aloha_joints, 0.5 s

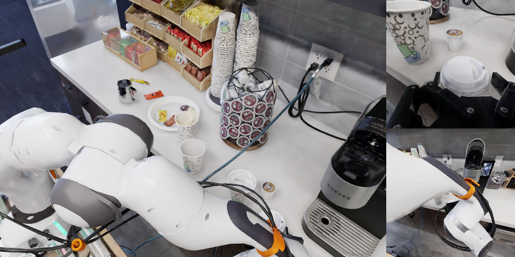R joints -70 57 9 -85 64 106 39, 489 -460 20, 75 54 -38, 58 -81 0, 88. Camera 13 -649 863, 48 55 -69, 75 -66 0
[-1.215, 0.997, 0.153, -1.489, 1.111, 1.859, 0.684, 1.00]

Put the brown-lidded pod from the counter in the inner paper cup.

[-1.217, 0.869, 0.129, -1.562, 1.063, 1.875, 0.735, 1.00]
